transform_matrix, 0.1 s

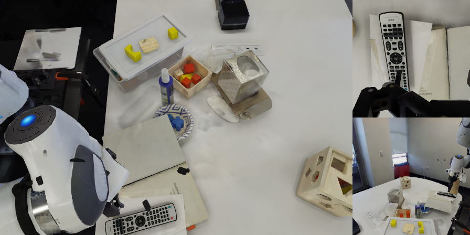R 348 -286 174, 12 -11 -99, -12 98 -13, 88. Camera 493 -391 783, 3 44 -90, 100 -8 -1
matrix: -0.986 -0.121 0.118 0.348 -0.135 0.984 -0.114 -0.286 -0.102 -0.128 -0.987 0.174; gripper: 0.088

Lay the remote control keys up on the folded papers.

done
